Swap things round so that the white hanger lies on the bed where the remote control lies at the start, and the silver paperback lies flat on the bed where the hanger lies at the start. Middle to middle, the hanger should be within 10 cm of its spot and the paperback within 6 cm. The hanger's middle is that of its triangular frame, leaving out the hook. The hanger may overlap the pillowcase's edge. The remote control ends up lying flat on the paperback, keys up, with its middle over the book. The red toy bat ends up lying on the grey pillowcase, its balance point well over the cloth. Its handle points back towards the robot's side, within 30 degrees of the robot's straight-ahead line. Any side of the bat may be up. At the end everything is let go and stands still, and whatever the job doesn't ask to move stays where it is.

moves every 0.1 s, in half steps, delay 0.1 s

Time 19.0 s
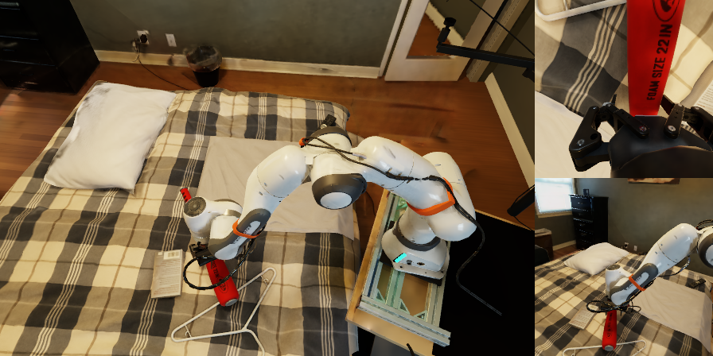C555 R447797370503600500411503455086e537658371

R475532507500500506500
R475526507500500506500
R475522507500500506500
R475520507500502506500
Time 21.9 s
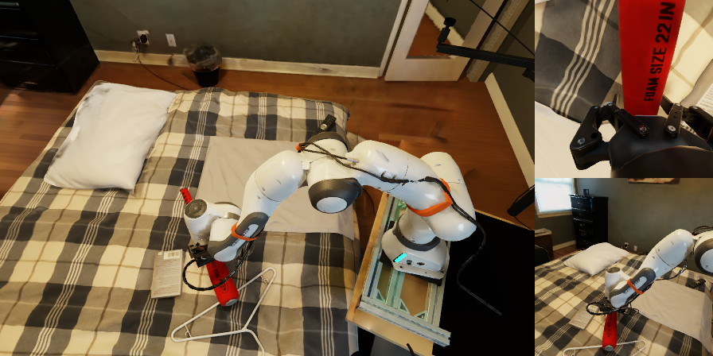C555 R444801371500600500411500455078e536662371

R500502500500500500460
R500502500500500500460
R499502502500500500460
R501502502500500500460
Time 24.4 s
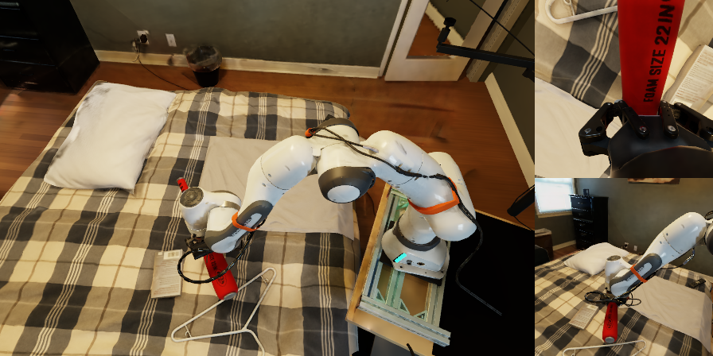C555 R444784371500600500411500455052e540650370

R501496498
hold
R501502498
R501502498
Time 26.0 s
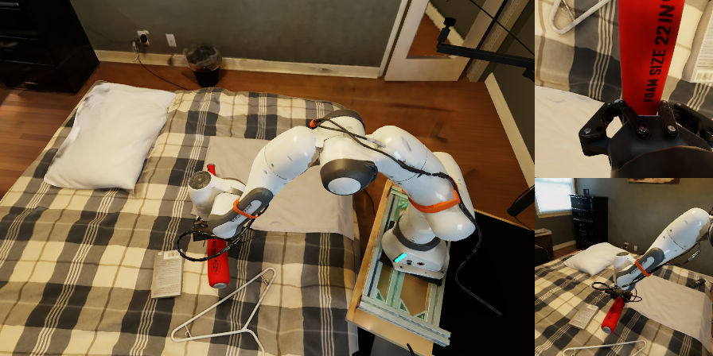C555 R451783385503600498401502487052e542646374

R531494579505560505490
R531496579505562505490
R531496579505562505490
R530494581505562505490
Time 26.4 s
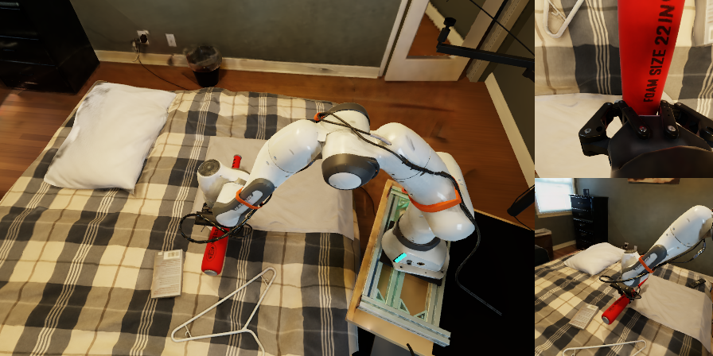C555 R457783398503600498402503519052e544643376

R528494582505560505490
R528494582505560505490
R528494582503560505490
R526496584505560505490
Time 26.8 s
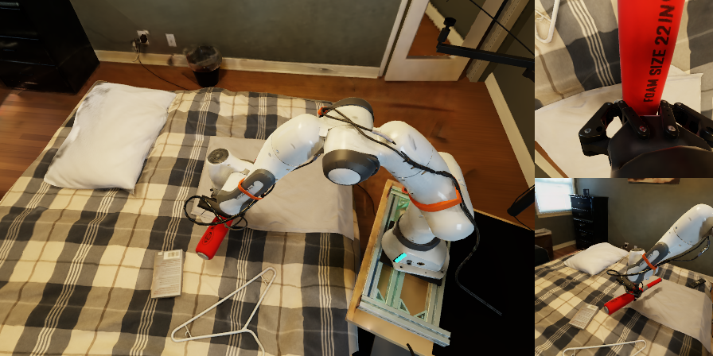C555 R463783409503600498411503546052e545642379

R526496584505560505490
R526496584505560505490
R526494584505560505490
R524494585505560505490
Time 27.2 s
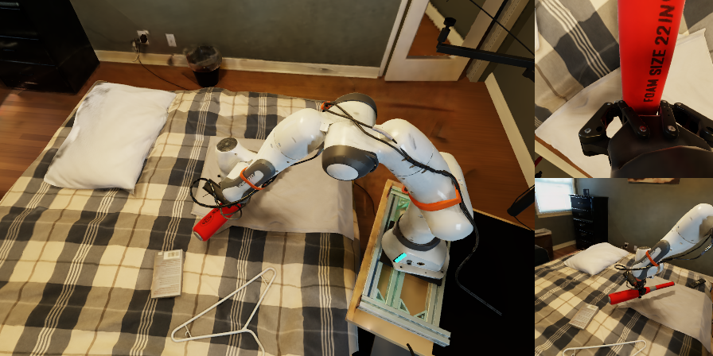C555 R468783421502600498428503569052e546641381

R524494585505560503490
R524494585505560503490
R524496585505560503490
R524496585505560503490
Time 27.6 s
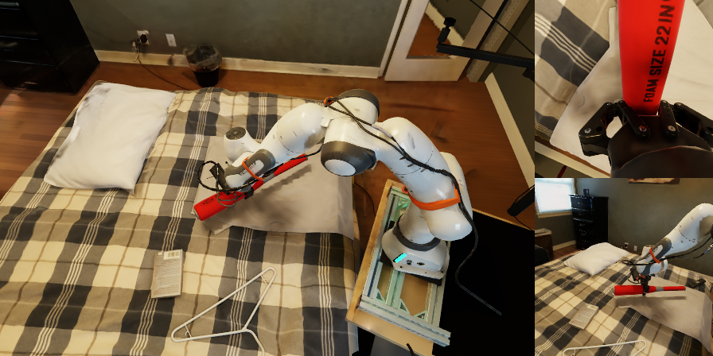C555 R474782433501600498450503587052e547641384

R526498584504560501490
R524500585504560501490
R525502587504560499490
R525512587504560499490
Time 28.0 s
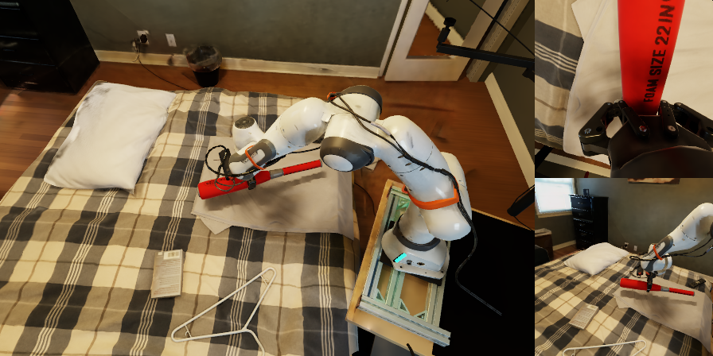C555 R479781444500600498477502597052e547641387

R523522587506560498490
R514544577506554498490
R505560565506544498490
R496568555506536498490
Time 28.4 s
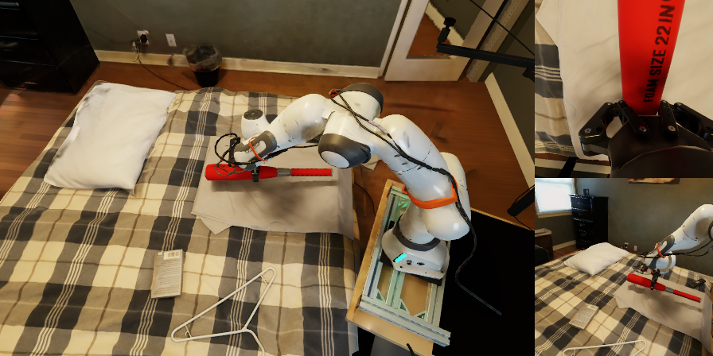C555 R485784454500600497503503600052e547643391

R487562547506526498490
R481556538506518500490
R478548533507512502490
R474542527507508502490
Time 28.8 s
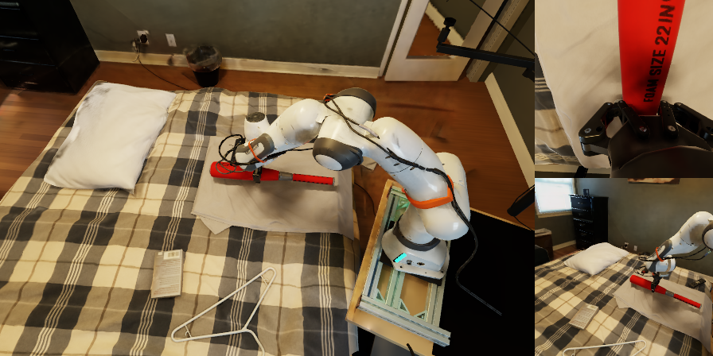C555 R487790456502600497512503599052e545648393

R474538526507508502490
R473536524507506502490
R473532524507506504490
R475532523507506504490
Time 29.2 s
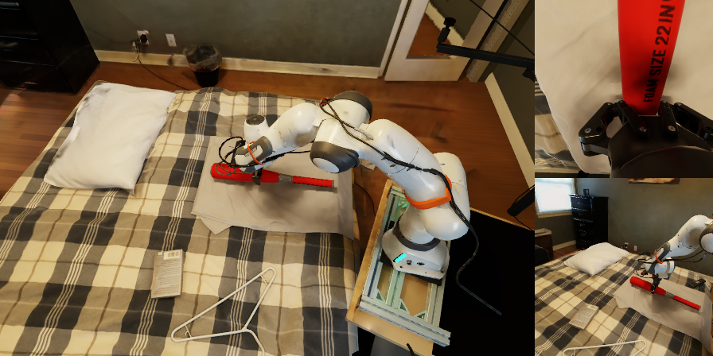C555 R487794456502600496514503599052e544651393

R475532523507506504490
R475532523507506504490
R475526523507504504490
R475522523507504504490
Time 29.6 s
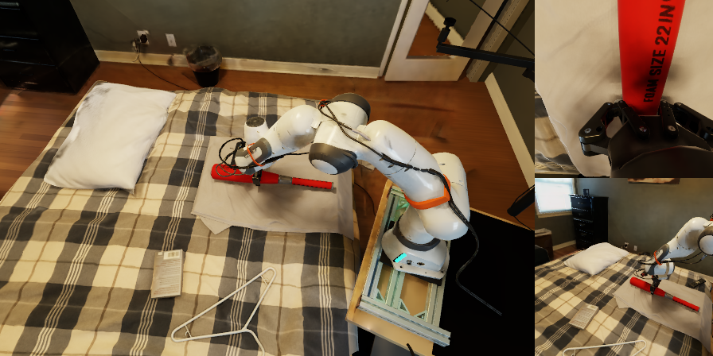C555 R487797457502600497515503599052e543653394

R477520523507504504490
R476518521507504504490
R476518521507504502490
R478516520507504502490
R482516519507502502490
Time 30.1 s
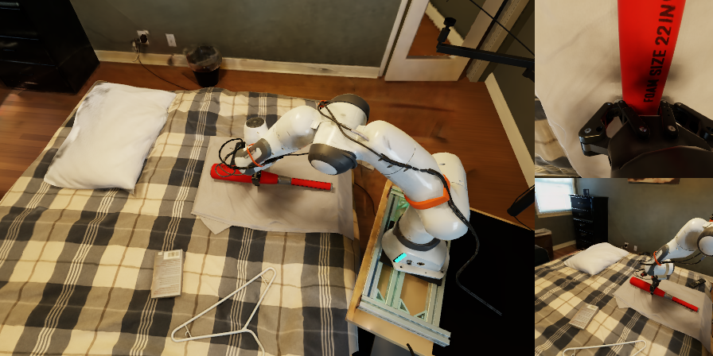C555 R486797458501600498516502599052e543654394

R489514513
R494510510
R498508507
R499508504
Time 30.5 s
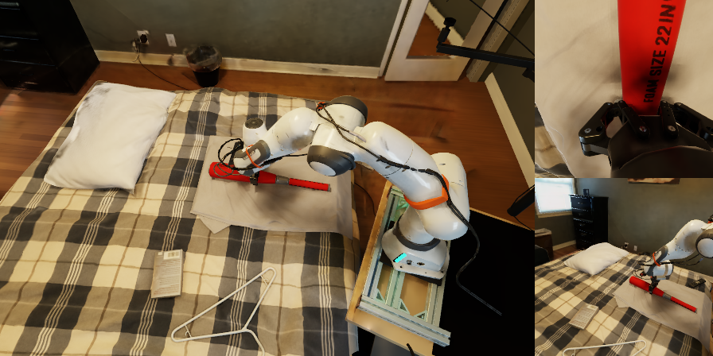C555 R484798459500600499517501599052e543655394

R501506504
R501504504
R501504504
R501504504
R501504504
R503504503502500499535
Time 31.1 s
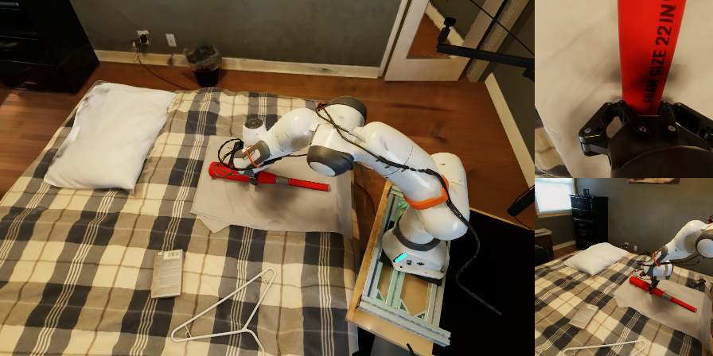C555 R484798459500600499517501599052e542656394

R502504501502500499535
R502504501501500498535
R504506499499498498527
R506504498499498498518
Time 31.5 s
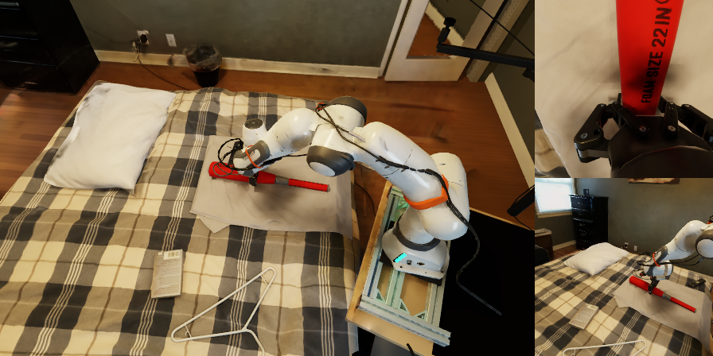C555 R483799460499600500517500598074e542656394

R506500498499498498508
R504492499
R501492498
R503492497
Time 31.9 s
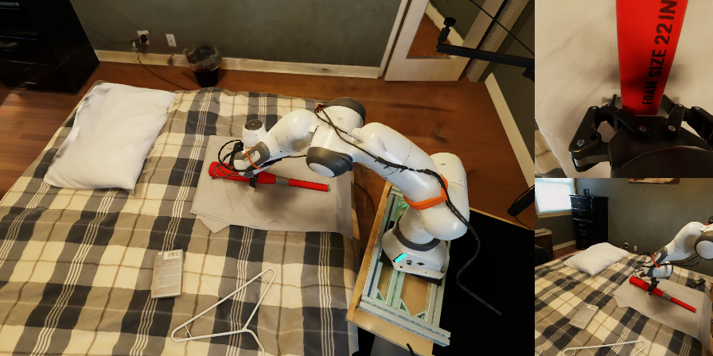C555 R484800460500600500517500599087e542657395

R503492497
R503492497
R503492497
R503492497
R503472495
R503452495
R504410493
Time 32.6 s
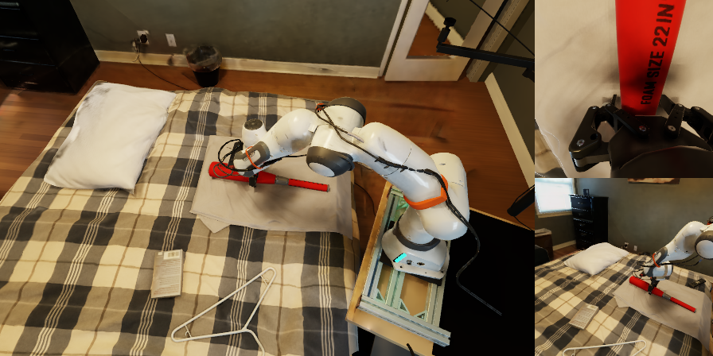C555 R483798460500600501516499599087e543655394

R510376489
R527356499497496497500
R541350506497490497500
R563392521497482497500
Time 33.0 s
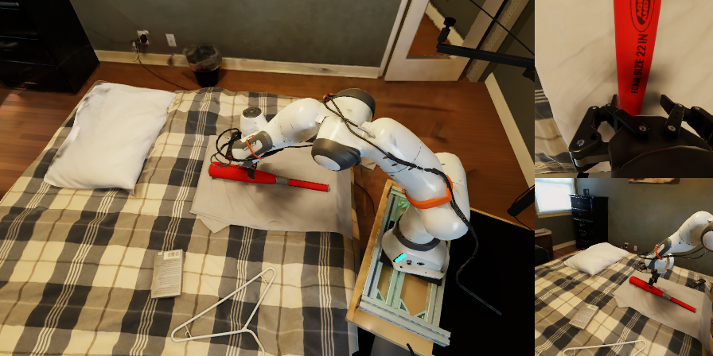C555 R482784463499600501515499599087e546647393

R581434533497474497500
R589472541497470497500
R570496529497476497500
R565504535498474499500
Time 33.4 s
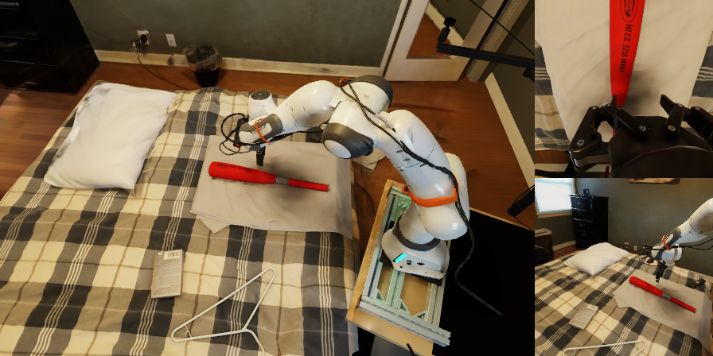C555 R492772469500600501506499600087e552638394

R560504540498470501500
R565502549499466502500
R549498537499474502500
R550498541499474504500
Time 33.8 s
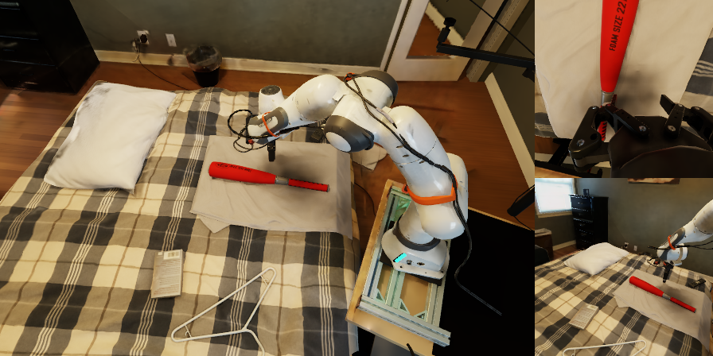C555 R503773478502600499493501600087e554637399

R550498543501472504500
R556500549501468504500
R545500536501474504500
R548500541501472504500
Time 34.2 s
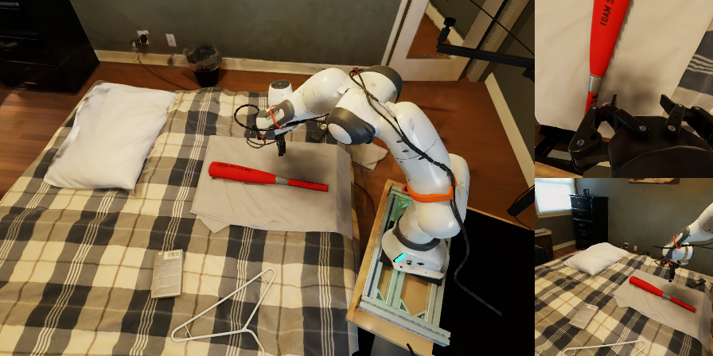C555 R510773484502600499483501598087e557637403

R549500545501470504500
R557500551501466502500
R543500538501474502500
R545500544501474504500
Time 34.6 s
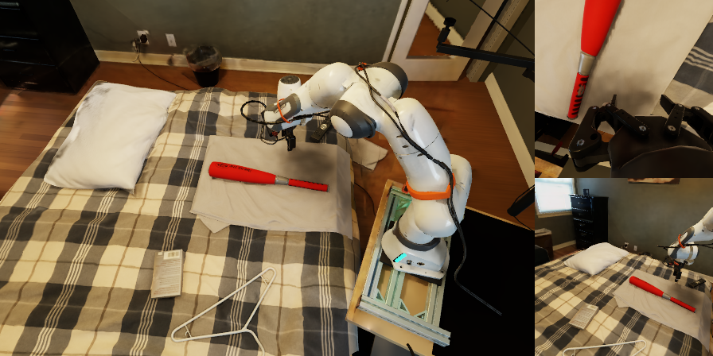C555 R520774492502600499469501595087e561637409

R546502548501472504500
R553502559501466504500
R539502548501474504500
R540504551501474504500
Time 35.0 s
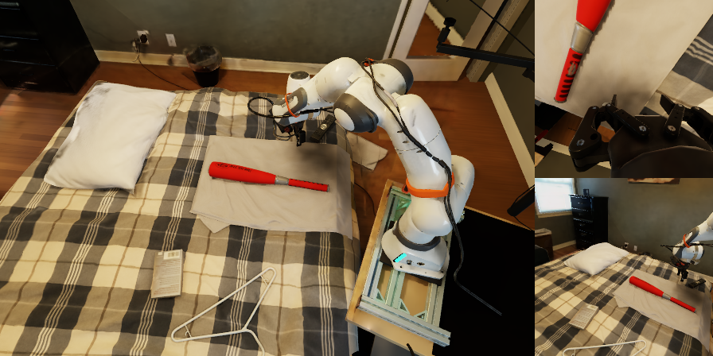C555 R529774500501600499458501591087e564637413

R543506555501470502500
R550508563501466502500
R538510550501474502500
R541514553500474500500
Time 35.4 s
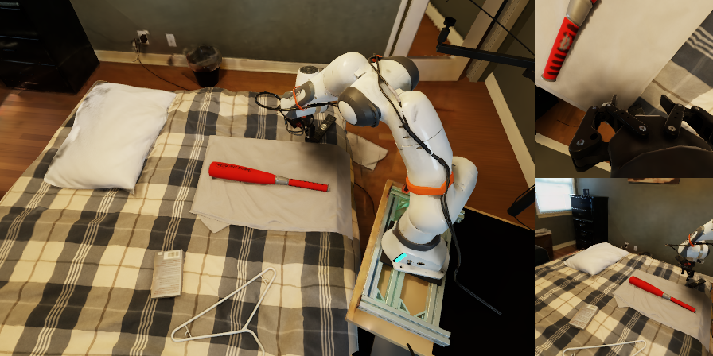C555 R537773507500600500448500585087e568637418

R544518557500470500500
R552522565498466501500
R538522552498474501500
R543522555498474499500
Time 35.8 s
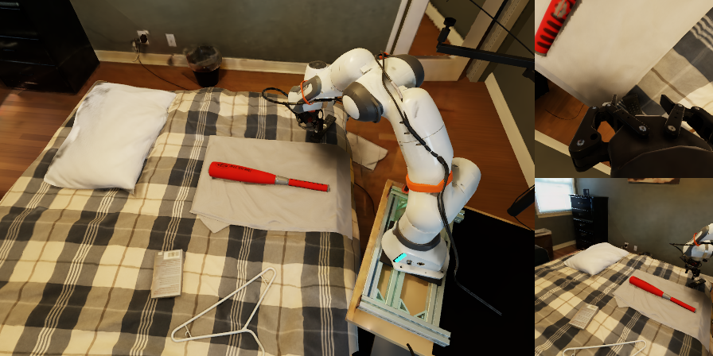C555 R545773515500600501438499578087e572639422

R546522556498470499500
R552522563498466499500
R538522550496472499500
R540522551496474501500
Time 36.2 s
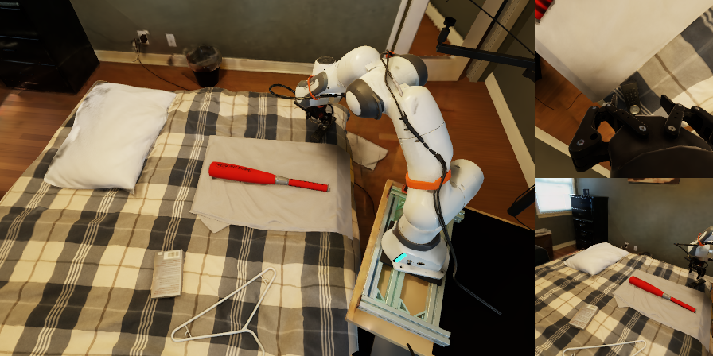C555 R552773522500600501430499571087e575641426

R535522549496474501500
R533522547498474501500
R530524544498476499500
R524524537498478499500
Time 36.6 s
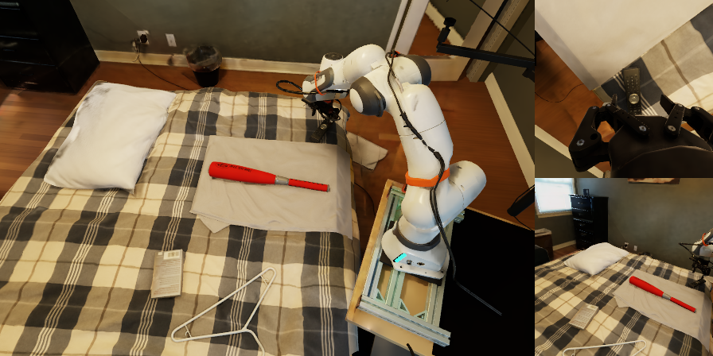C555 R559773529500600501423499564087e579643430

R510524524496484499500
R505522519496486499500
R504522515496486499500
R505520517498486499500
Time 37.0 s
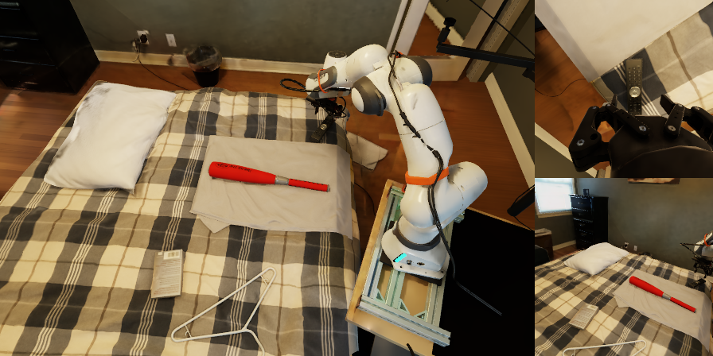C555 R563774532500600501420500560087e581645433

R507522517498488501500
R508522516496488501500
R508522516496488501500
R506520515496488499500
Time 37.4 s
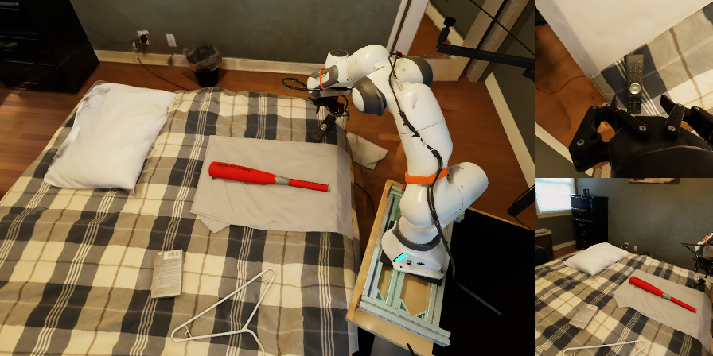C555 R564774534500600501418500557087e582646434

R501520510498490499500
R495520505498492499500
R492522502496492501500
R492522500496492501500
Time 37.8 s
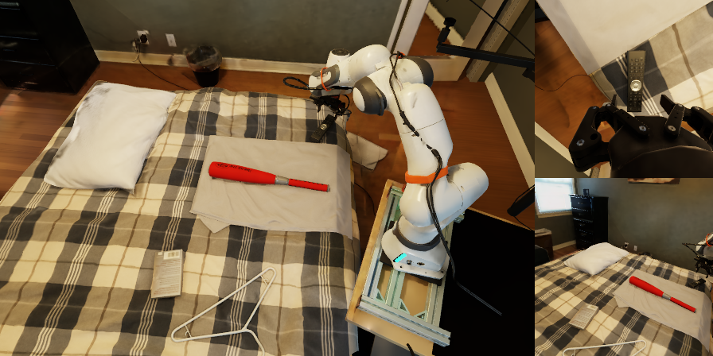C555 R566774536500600501417500556087e583647435

R494520502496494501500
R494518502
R497514503
R496508501
